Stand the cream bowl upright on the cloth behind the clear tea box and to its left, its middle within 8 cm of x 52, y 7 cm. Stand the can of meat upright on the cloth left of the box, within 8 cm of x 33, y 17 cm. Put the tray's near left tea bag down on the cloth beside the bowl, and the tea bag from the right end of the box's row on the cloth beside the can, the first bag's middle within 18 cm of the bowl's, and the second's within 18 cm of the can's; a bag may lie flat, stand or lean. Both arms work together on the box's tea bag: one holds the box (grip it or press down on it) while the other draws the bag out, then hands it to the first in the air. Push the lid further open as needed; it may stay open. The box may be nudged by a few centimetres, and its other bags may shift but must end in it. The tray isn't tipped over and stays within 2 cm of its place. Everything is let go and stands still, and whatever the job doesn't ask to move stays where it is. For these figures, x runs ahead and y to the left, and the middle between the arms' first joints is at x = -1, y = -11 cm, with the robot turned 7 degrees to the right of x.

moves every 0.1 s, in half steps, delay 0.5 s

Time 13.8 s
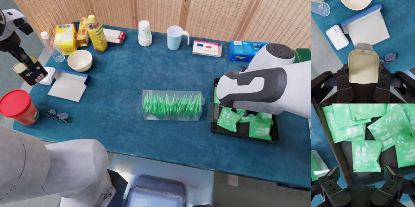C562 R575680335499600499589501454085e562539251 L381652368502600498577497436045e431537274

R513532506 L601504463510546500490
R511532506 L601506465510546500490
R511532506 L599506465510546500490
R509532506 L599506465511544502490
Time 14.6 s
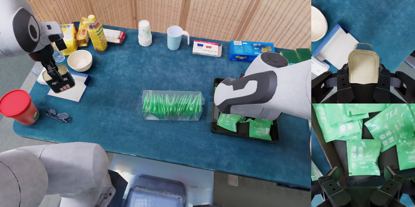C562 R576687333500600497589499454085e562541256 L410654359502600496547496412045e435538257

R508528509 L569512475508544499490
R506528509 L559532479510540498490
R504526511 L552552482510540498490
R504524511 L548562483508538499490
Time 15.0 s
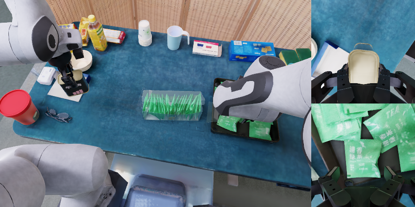C562 R577690333500600497589499454085e562542259 L424655355500600496529496404045e436539250

R504526511 L536580485506540499490
R505528513 L523592492506540499490
R503528514 L512590498506538499490
R503530514 L504588499504534499490
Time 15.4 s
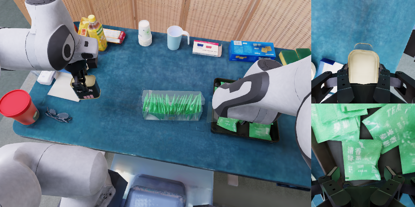C562 R577693332500600497589499454085e562543262 L435658351500600497509497400045e434540247

R503528514 L500580502504528497490
R505526515 L501570504504524497490
R505522515 L501552504504520499490
R505520515 L500544502504514499490
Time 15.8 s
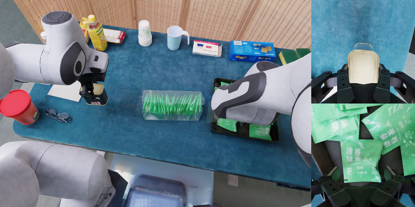C562 R577695332500600497589499454085e561544264 L440667349500600499492499400045e434539252

R503520518 L500536502504512499490
R503520518 L500532502504510499490
R503518518 L500530502504508499490
R503518518 L500528502506506499490
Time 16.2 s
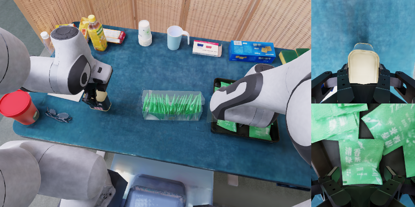C562 R577698332500600497589499454085e561545266 L441678349500600498481498402045e435537263

R504518520 L501526504506506497490
R504518520 L500526502506506497490
R504518520 L500524502504506497490
R506516519 L502518502504506497490
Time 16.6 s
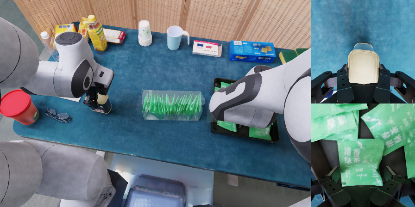C562 R577699332500600497589499454085e561545267 L441683348499600498478498402045e436537270

R506514519 L502512502504506497490
R504512520 L503506504506506497490
R504510520 L503504506506504497490
R504510520 L503504506506504497490
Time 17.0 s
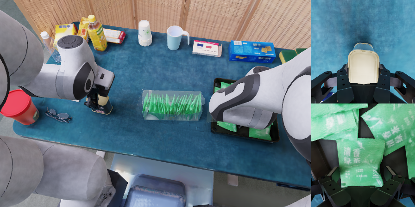C562 R577700331500600497589499454085e561546268 L440686349499600498478498402045e436537274

R503510518 L503504504506504497490
R504508511 L502504502504504497490
R501506506 L502504498
L501504496
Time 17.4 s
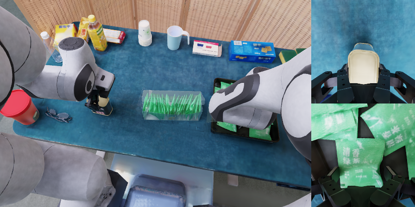C562 R577701332500600498589499454085e562546269 L440687348499600497478497403045e436537276

L501502496
L501500496
R500496500
R500496500
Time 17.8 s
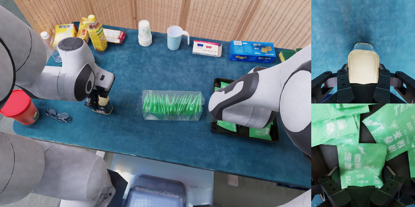C562 R578702334500600499589500454085e562547271 L441687349500600499476499403045e436537276

R500496498
R500496498
R500496498
R500496498
